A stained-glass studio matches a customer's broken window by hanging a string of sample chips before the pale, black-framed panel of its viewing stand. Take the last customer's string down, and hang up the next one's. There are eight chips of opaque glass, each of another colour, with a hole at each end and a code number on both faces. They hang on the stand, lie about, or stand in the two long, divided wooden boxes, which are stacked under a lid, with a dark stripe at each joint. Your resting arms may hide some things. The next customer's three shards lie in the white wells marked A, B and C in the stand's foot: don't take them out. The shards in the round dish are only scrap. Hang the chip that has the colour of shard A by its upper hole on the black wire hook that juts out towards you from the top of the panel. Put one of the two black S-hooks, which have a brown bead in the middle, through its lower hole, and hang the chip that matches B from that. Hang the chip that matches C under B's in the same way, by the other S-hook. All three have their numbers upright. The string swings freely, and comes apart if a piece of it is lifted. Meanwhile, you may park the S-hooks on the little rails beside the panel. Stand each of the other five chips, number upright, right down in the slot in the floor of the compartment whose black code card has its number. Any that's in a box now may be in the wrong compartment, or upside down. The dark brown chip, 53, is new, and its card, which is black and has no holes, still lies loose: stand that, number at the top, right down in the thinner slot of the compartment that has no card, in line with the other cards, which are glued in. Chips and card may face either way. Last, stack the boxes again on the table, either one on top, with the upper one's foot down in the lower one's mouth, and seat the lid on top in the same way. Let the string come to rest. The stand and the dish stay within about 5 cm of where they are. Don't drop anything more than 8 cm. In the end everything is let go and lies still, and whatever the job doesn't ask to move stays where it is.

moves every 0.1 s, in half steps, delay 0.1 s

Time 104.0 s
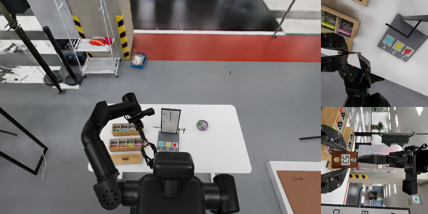C556 R475794374454492589589497546044e578774281 L474788376521591463540458419005e427681347

R500498500500500500517
R500498500500500500518
R500498500502500501516
R502504501500502500508
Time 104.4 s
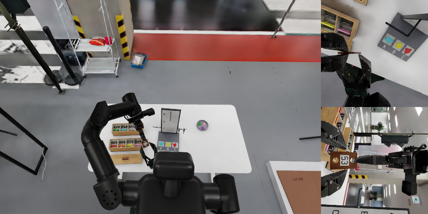C556 R475793374454492588589498546058e578774281 L474787376521590463540457419005e427681347

R502504501
hold
hold
hold
